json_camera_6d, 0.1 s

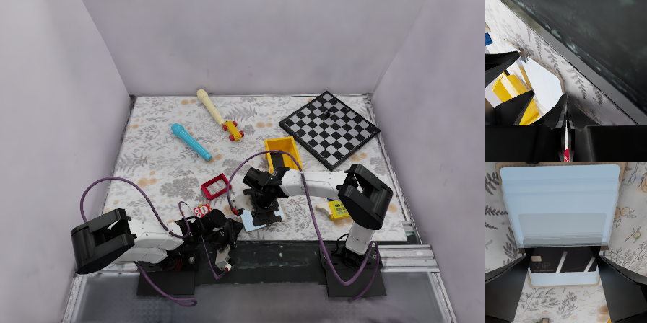R 85 180 983, -24 56 80, -28 -82 49, 85. L -7 235 962, 74 25 63, -66 47 58, 0. Camera 953, -1 -53 -85
{"right": {"position": [0.085, 0.180, 0.983], "rotation": [-0.929, 0.111, -0.352, -0.284, -0.824, 0.490], "gripper": 0.085}, "left": {"position": [-0.007, 0.235, 0.962], "rotation": [0.153, 0.844, -0.514, -0.659, 0.475, 0.583], "gripper": 0.000}}

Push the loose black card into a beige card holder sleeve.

{"right": {"position": [0.085, 0.179, 0.983], "rotation": [-0.933, 0.122, -0.339, -0.284, -0.828, 0.483], "gripper": 0.080}, "left": {"position": [-0.009, 0.237, 0.964], "rotation": [0.152, 0.841, -0.519, -0.664, 0.476, 0.577], "gripper": 0.000}}
